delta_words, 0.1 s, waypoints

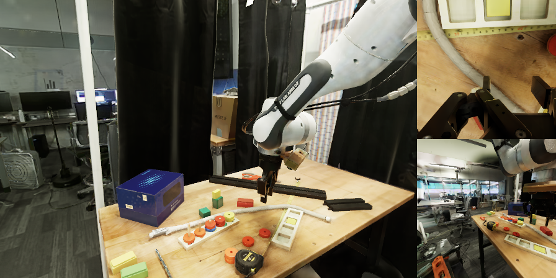R 196 395 708, -2 100 3, -57 1 -82, 50. Camera 482, -1 25 97, 100 2 0

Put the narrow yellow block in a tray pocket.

R left 52 up 3 away 27 tipnear 2 cw 3 tipright 2 close 1
